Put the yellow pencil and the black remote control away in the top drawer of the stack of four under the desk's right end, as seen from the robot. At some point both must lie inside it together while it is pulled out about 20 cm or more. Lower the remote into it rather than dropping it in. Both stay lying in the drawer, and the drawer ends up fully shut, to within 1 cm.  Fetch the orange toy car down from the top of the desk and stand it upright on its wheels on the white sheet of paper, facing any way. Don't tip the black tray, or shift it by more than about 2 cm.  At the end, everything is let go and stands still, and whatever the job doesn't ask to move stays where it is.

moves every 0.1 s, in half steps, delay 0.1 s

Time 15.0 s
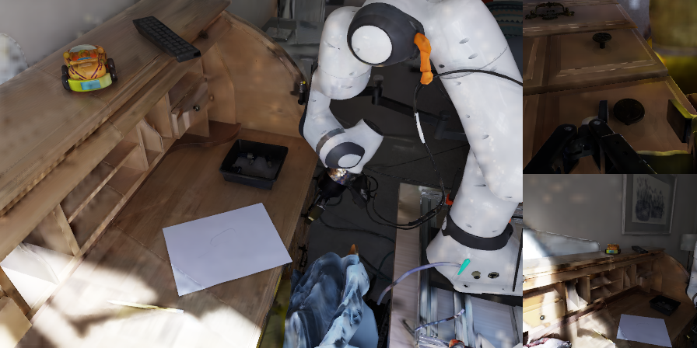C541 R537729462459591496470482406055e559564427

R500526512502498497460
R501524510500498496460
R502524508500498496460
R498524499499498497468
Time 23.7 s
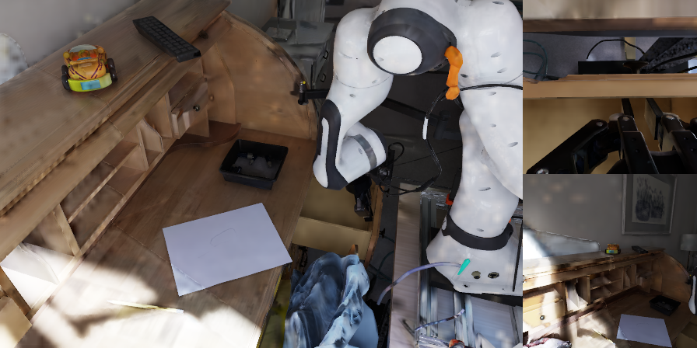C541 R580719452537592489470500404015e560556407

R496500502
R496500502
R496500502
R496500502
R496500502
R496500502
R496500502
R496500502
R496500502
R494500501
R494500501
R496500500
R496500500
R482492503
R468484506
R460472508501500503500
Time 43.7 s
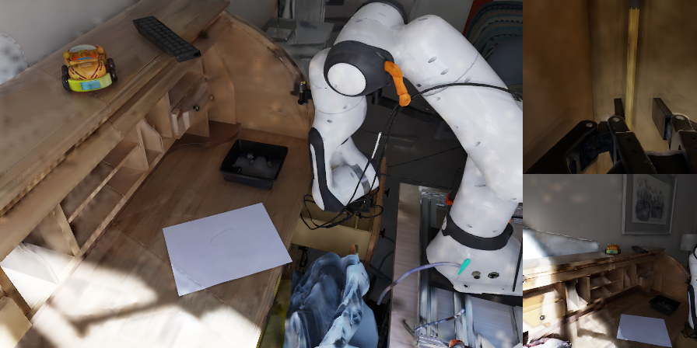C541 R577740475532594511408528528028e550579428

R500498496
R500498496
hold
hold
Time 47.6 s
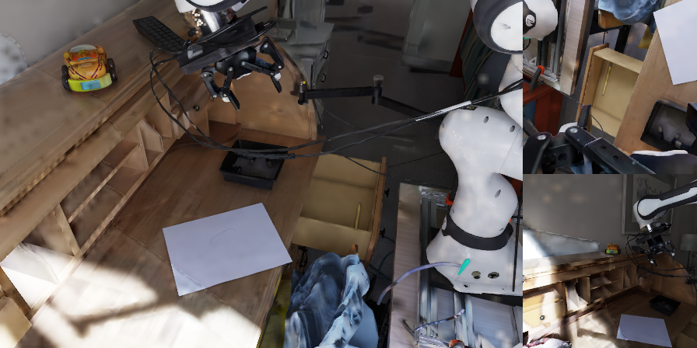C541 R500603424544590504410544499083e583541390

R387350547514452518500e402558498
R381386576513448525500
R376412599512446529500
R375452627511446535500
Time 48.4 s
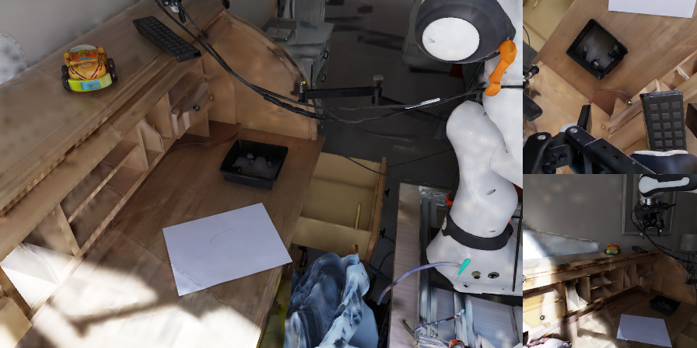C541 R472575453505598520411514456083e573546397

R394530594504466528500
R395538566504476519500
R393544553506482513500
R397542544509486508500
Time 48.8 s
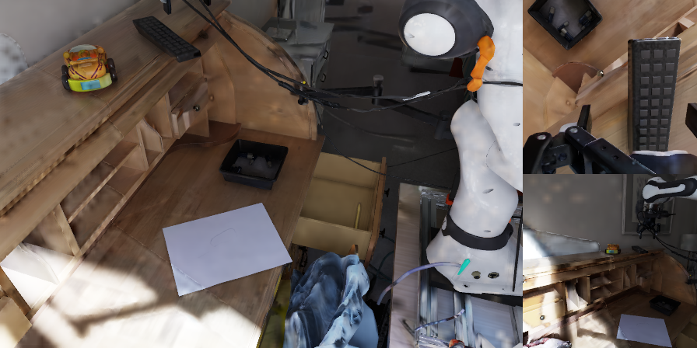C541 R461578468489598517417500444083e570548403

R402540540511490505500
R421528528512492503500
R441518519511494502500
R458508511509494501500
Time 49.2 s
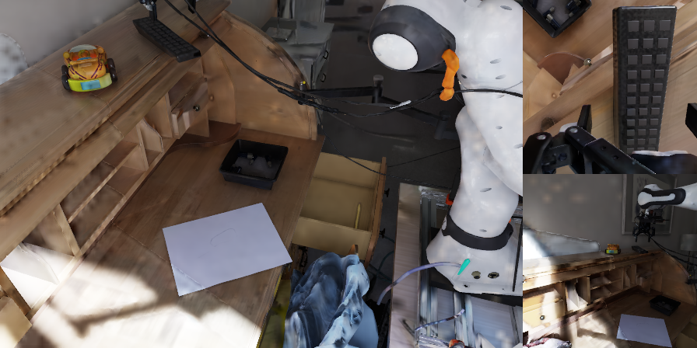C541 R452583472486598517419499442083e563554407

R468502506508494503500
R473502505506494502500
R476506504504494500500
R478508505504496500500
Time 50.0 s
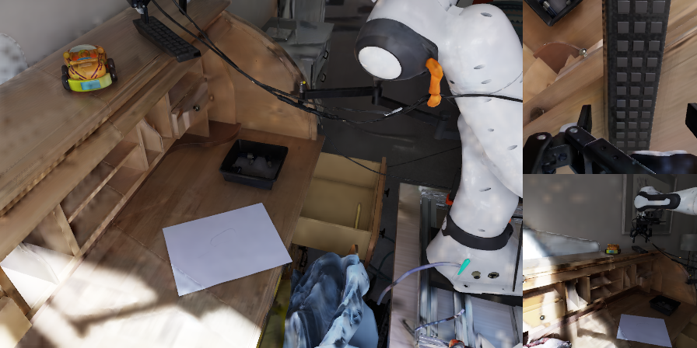C541 R447584473486597520420501440083e559558409

R501494498
R503496499
hold
hold
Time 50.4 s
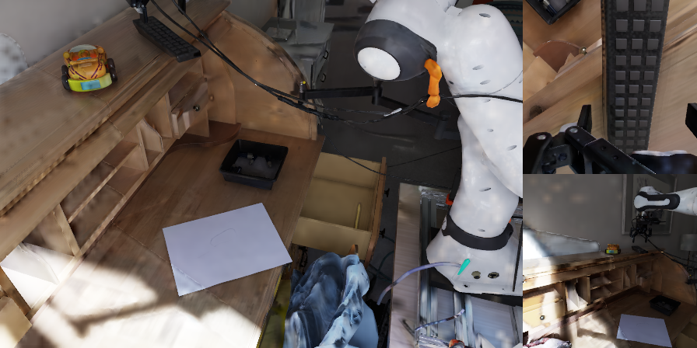C541 R447584473485597521420501440083e559559409

hold
R503506499
R503512499
R503514499
R504520498498498499500
R503522495
R503520495
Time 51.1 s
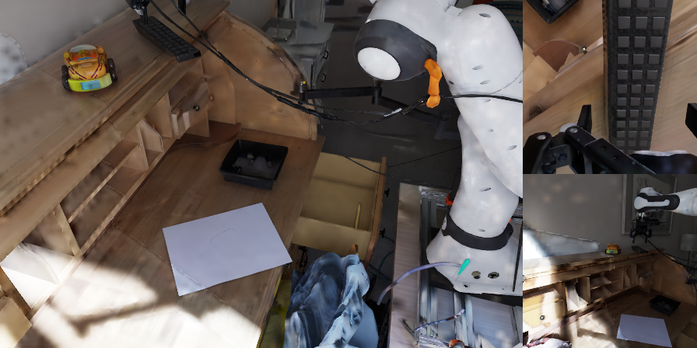C541 R447585474485597521420501440083e559558409

R502520494
R502522494
R503520495
R503522495
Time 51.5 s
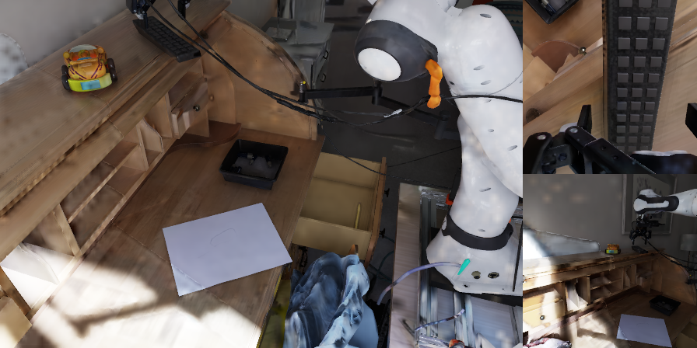C541 R446588474485597521420501440083e558558408

R505522496
R505520496
R505520496
R505520496
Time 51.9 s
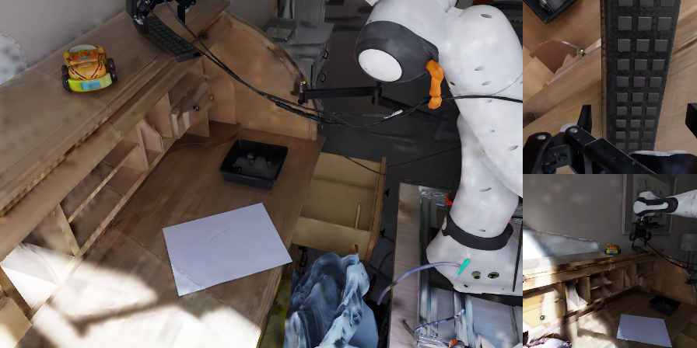C541 R446591475485597521420501440083e558558408

R505518496
R505518496
R505520496
R505518496
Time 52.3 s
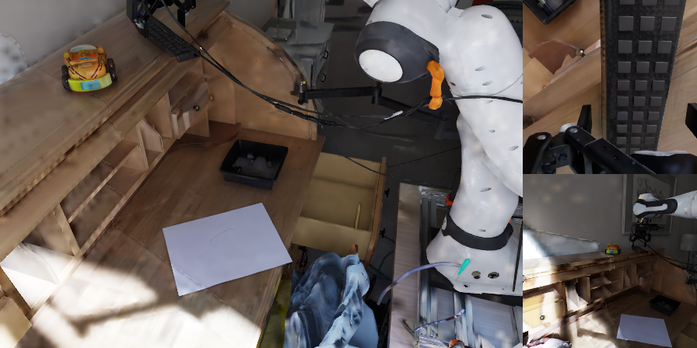C541 R445593475485597521420501440083e558558407

R505520496
R505520496
R505520496
R506514494500498500460
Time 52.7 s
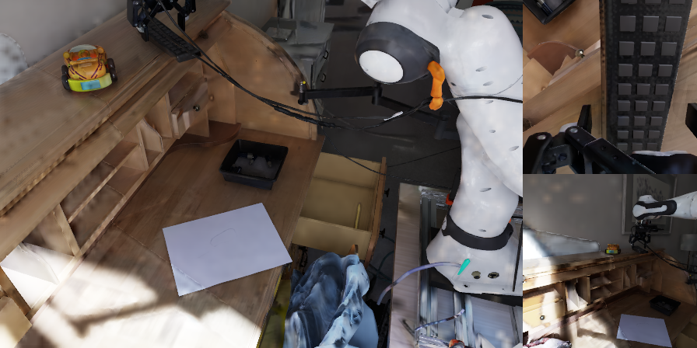C541 R445595476485597521420501440083e558558407

R506510494500498500460
R507506493500498500460
R509504494500498500460
R509502494500498500460
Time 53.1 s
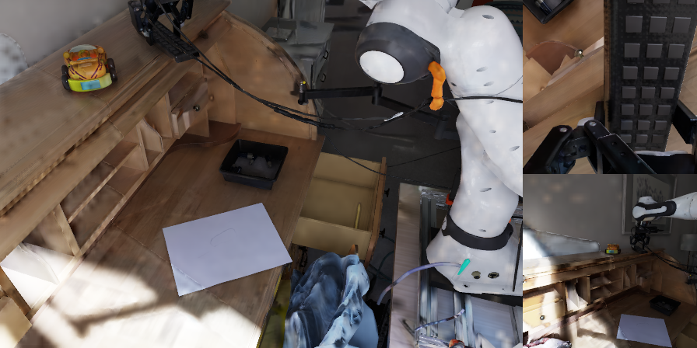C541 R445596476485597521421501439060e558558406

R509502494500500500460
R509502494498500499460
R508504495
R507504497
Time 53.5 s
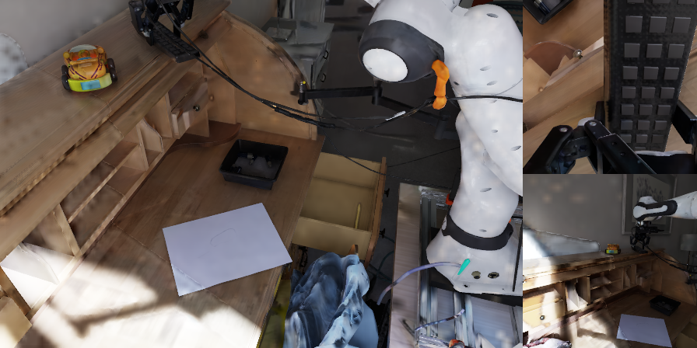C541 R445596475484597520421500439060e559557406

R506504499
R504504500
R503504502
R503504502
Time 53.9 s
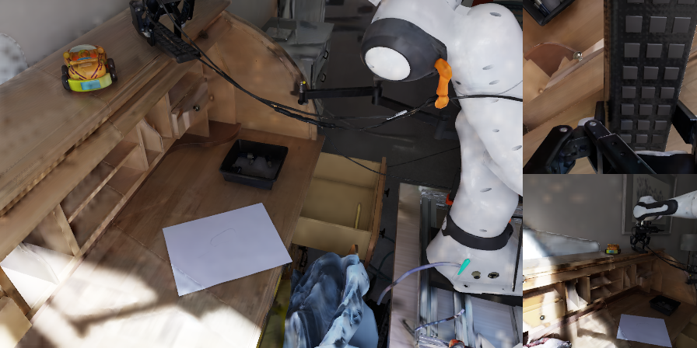C541 R445596475484597520421500439060e560557405

R503504502
R503504502
R503502502
R503502502
R503502502
R503502502
R503502502
R509482496
R517460492
R529436480500504500490
R535412470500506504490
R545406455500512512490
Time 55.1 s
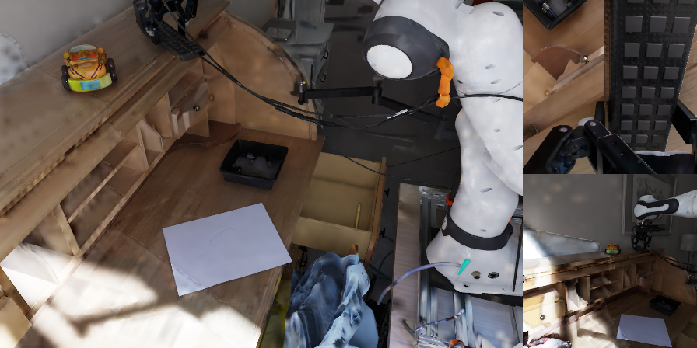C541 R449594475487597520421502439060e561555405

R555414443498518515490
R573438425494530520490
R581458416493536526490
R597488405490542531490
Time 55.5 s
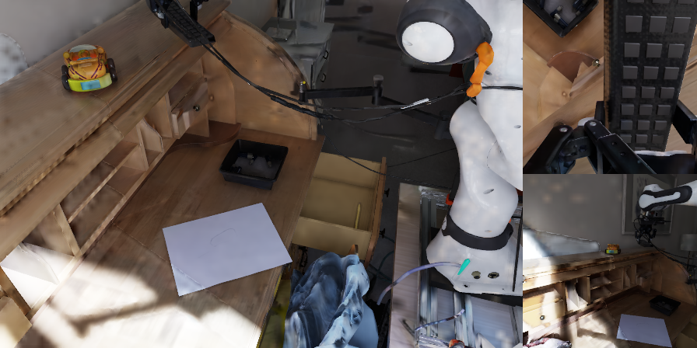C541 R458583469487596525414501448060e573547401

R606512399484544533490
R577520411479530529490
R576538425476526530490
R583542443475528529490
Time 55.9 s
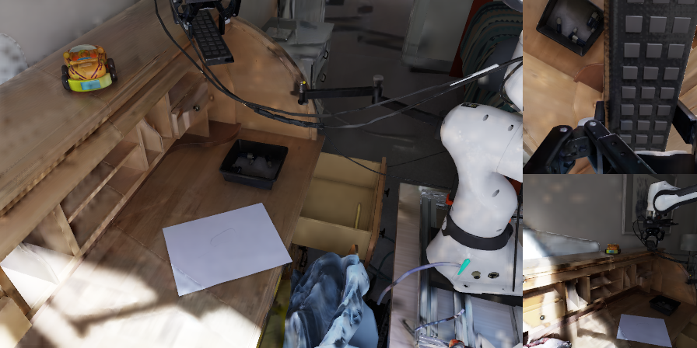C541 R473587458489594531405499468060e597536407

R591572465478530519490e635504597
R591596479482530510490e606508564
R590614495486530503490
R587622505489532498490
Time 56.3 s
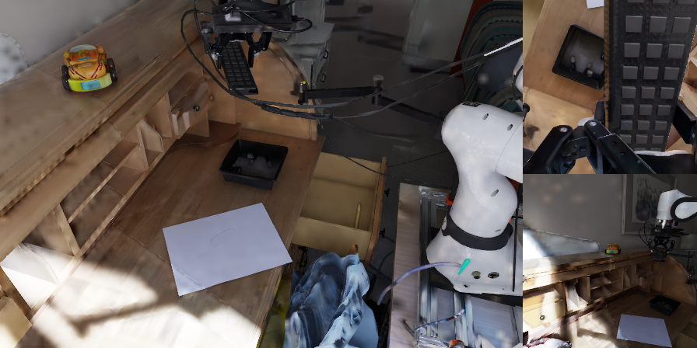C541 R488603451491597524402496480060e614536421

R585626508493532496490
R582624512493532496490
R580622515494534494490
R579622517494534494490e509496486
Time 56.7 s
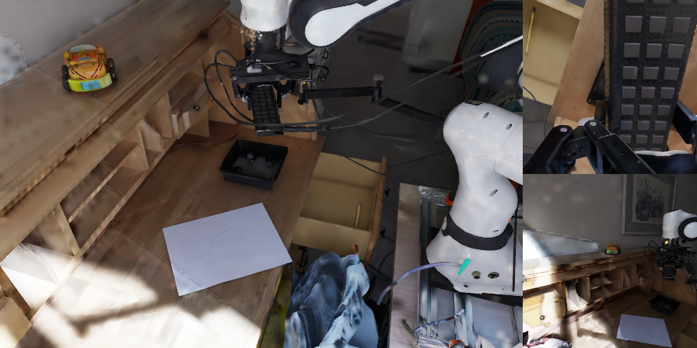C541 R505628450504598521401506491060e619537423

R576624522494536494490e494494480
R576628526495536492490
R577628535497536493490
R577628543499536494490
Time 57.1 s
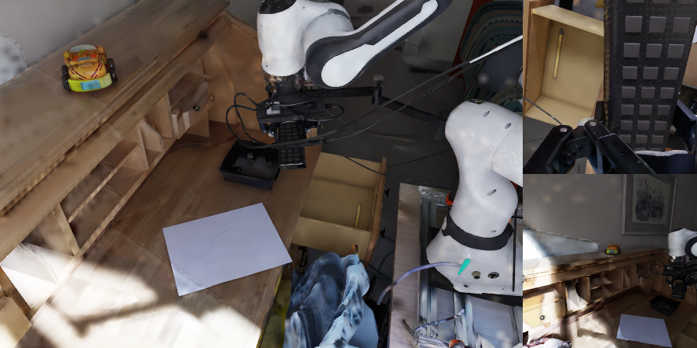C541 R521650449515598516401515502060e620536422

R582622561502536497490
R588616579507534500490
R594602602511532505490
R598592618516530508490
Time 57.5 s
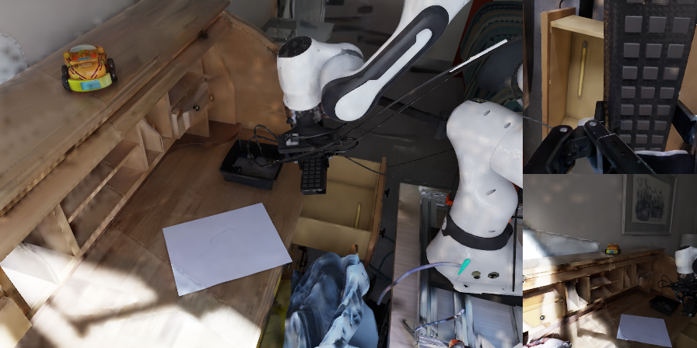C541 R538672452522597512403521512060e616536420

R601580632520526513490
R603572640521524516490
R593570634521522516490
R583570630520520513490
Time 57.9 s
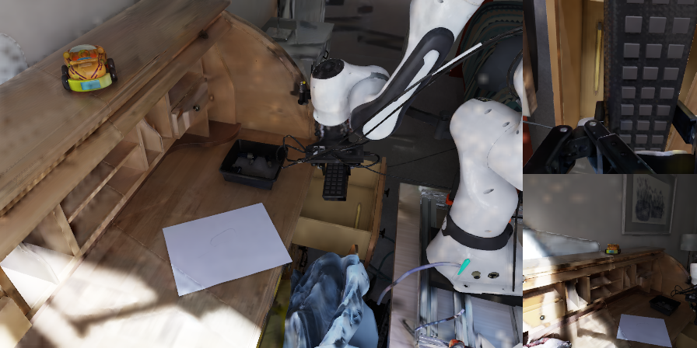C541 R556687464520597515404516521060e610536419

R560570618522514507490
R547572613523512501490e299556485
R530578602523508498490e309572510
R518584587518508497490
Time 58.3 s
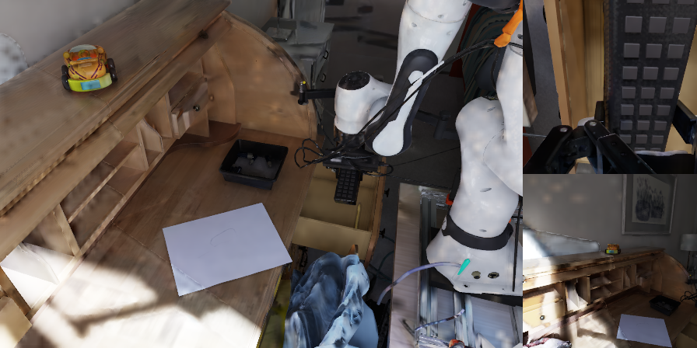C541 R566698471515597517404510526060e593539416

R506590577514506500490
R496590573512506500490
R489584571512506500490
R484576570511506502490
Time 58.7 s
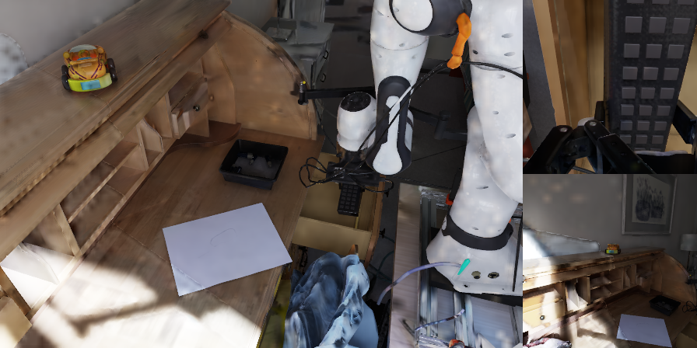C541 R570711473517597520404511527060e574548420

R482552567511506502490
R478532564511508505490
R478514562510510506490
R475504558510510506490
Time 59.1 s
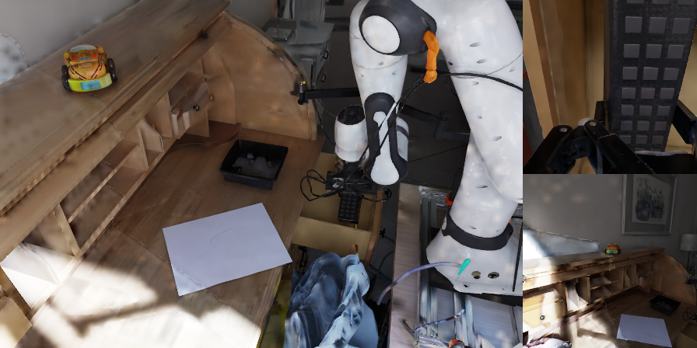C541 R571718474518596520404513525060e565557423

R476500556510510506490
R478500554509510508490
R482502548508508505490
R490504531505506503490
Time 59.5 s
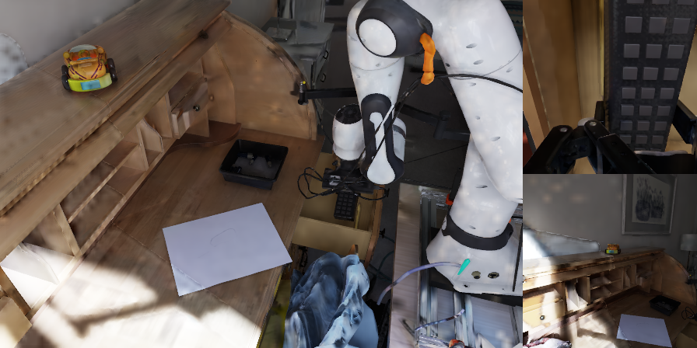C541 R569718479517596523405510528060e564558424

R495504516
R498502503
hold
R500498496
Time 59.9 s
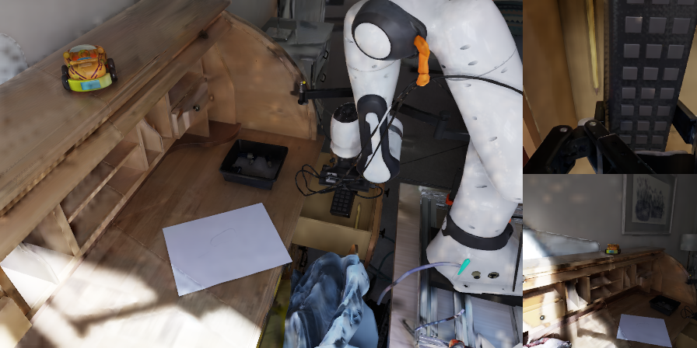C541 R568719482517596524405509530060e563559425

R500496496
R500496496
R500496496
R500496496
R500496496
R500496496
R500496496
R500496496
R500496496
R499496497
R499496497
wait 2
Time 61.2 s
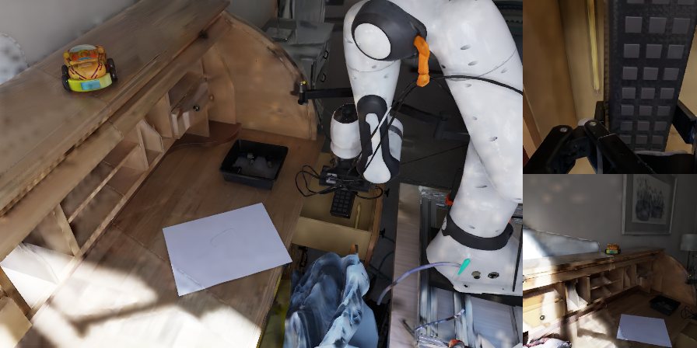C541 R568719481517596524405509530060e563559425

hold
hold
hold
R503500502
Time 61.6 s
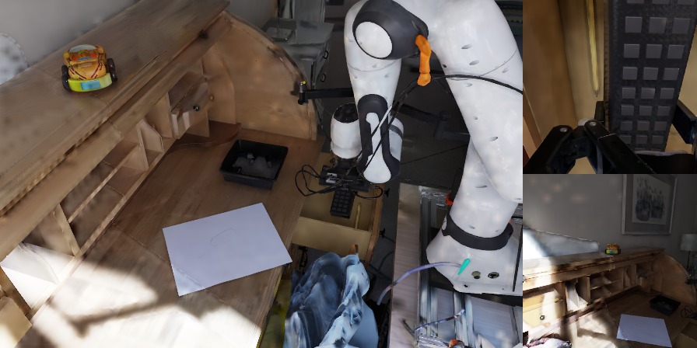C541 R568719481516596524405509530060e563559425

R503500502
R502506504
R501512503
R501516503
R501522503
R501528503
R501530503
R501536503
R500538504
R498538506
R497540508
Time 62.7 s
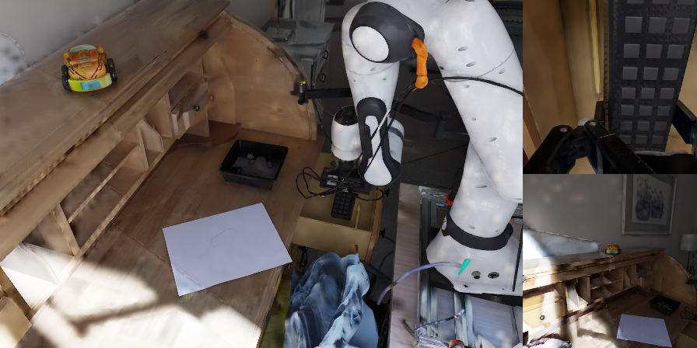C541 R568721480517596524405509530060e561561425

R495542511
R495540511
R495542511
R496544510
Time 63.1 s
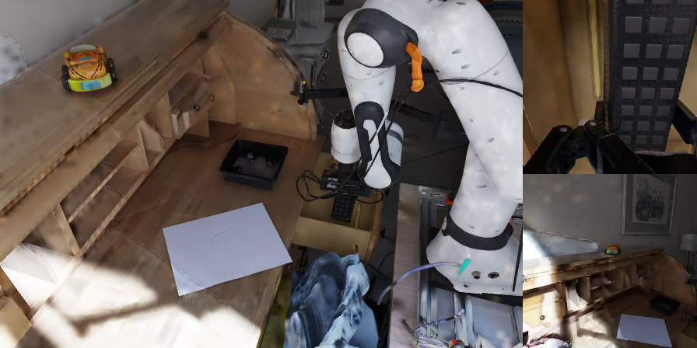C541 R568723481517596524405509529060e559563426

R495542508
R496544507
R496544507
R496542507
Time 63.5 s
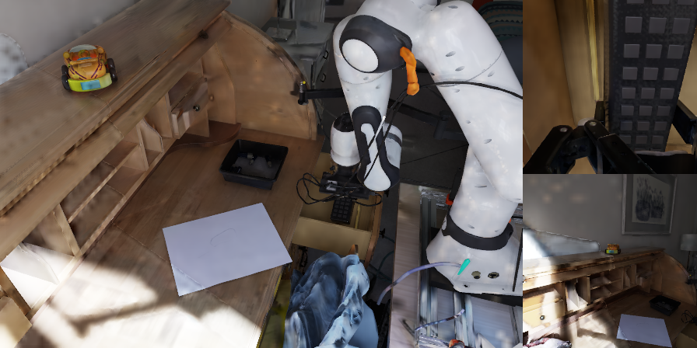C541 R568725481517596524405509529060e558566426

R496544507
R496544507
R496542507
R497544505
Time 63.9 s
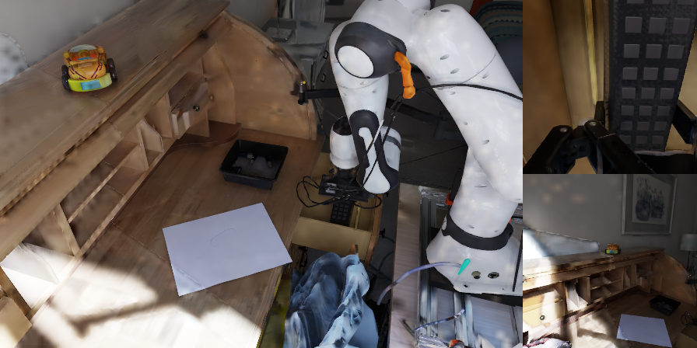C541 R568728481517596524405509529060e556568427

R497546505
R497544505
R497546505
R497546505
